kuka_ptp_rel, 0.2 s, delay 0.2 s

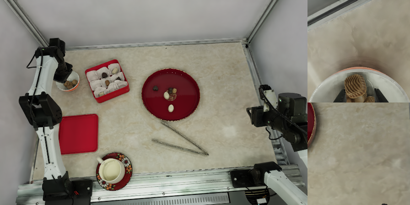R joints 5 50 51 -52 -1 0, 245 -377 207, 62 6 -78, 9 -100 -1, 44. L joints 2 150 142 -75 -14 -64, 525 465 58, 11 25 -96, 92 -39 1, 32. Camera -10 37 927, 40 -2 -92, -6 -100 0

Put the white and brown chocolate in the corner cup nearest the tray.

R: GRIP(43.6)
L: PTP_REL {A1 -2.39, A2 -1.84, A3 2.69, A4 -2.10, A5 -0.20, A6 0.28}
L: GRIP(45.2)
